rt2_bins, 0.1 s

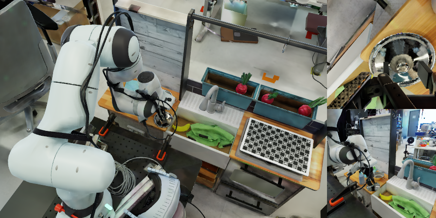R 532 -8 19, 15 -15 -98, 71 70 0, 42. Camera -130 -338 1165, 51 25 -82, 44 -90 0

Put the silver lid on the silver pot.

0 128 128 128 128 129 128 247
